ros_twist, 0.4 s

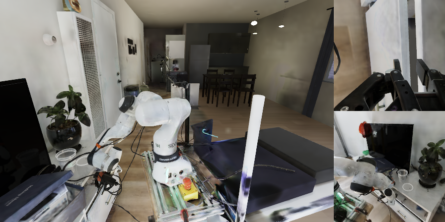R 381 -330 330, 43 9 -90, 86 -36 37, 30. Camera 170 668 1247, -25 -91 -33, -96 26 0

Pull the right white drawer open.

twist: {linear: {x: 0.000, y: -0.001, z: 0.000}, angular: {x: 0.00, y: -0.01, z: -0.01}}
gripper: {position: 0.030}
